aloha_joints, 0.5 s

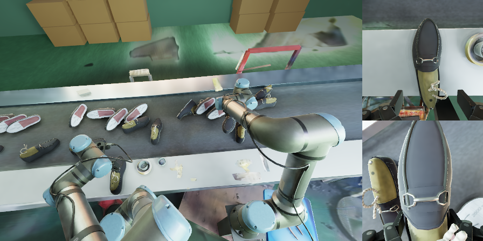R joints -85 -115 -93 -62 89 212, 633 -397 100, -1 0 -100, 47 88 0, 72. L joints -45 -61 -138 -72 92 45, 276 406 140, 0 0 -100, 0 -100 0, 87. Camera -69 3 978, 63 -2 -78, -8 -100 -3
[-0.782, -1.060, -2.406, -1.257, 1.598, 0.783, 1.00, -1.491, -2.001, -1.621, -1.088, 1.549, 3.708, 0.82]

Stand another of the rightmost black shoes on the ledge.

[-0.782, -1.060, -2.406, -1.257, 1.598, 0.783, 1.00, -1.491, -1.987, -1.608, -1.109, 1.549, 3.709, 0.36]
